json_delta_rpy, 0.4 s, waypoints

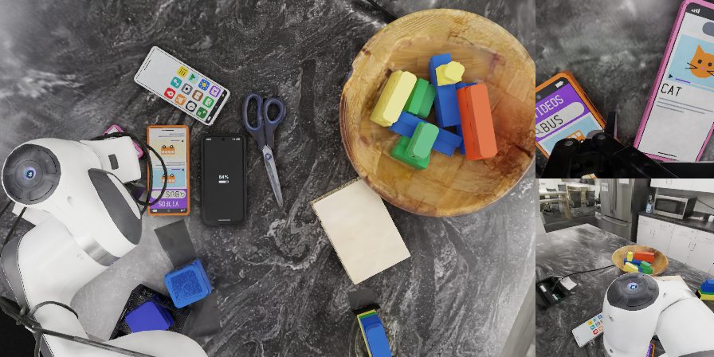R 436 473 39, 0 3 -100, 29 96 3, 88. Camera 499 204 972, -1 -1 -100, 25 -97 0

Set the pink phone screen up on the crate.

{"arm": {"position": {"x": -3.4, "y": 26.0, "z": -1.1}, "rotation": {"roll": -1.8, "pitch": 0.1, "yaw": -12.0}}}
